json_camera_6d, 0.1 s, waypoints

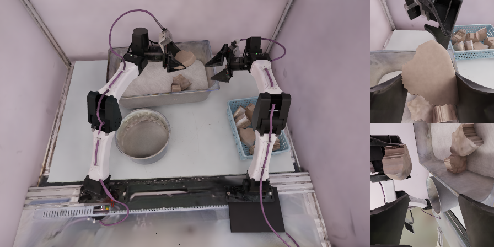R 113 -232 956, -89 -9 44, 36 46 81, 83. L -9 -273 938, 99 -1 11, 6 87 -49, 66. Camera 966, 1 -46 -89
{"right": {"position": [0.113, -0.232, 0.956], "rotation": [0.273, -0.883, 0.383, 0.356, 0.462, 0.812], "gripper": 0.083}, "left": {"position": [-0.009, -0.273, 0.938], "rotation": [0.087, -0.493, -0.866, 0.063, 0.870, -0.489], "gripper": 0.066}}

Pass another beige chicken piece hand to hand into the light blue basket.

{"right": {"position": [0.090, -0.262, 0.940], "rotation": [0.250, -0.889, 0.385, 0.252, 0.443, 0.860], "gripper": 0.084}, "left": {"position": [0.001, -0.277, 0.967], "rotation": [0.083, -0.523, -0.848, 0.124, 0.850, -0.512], "gripper": 0.055}}
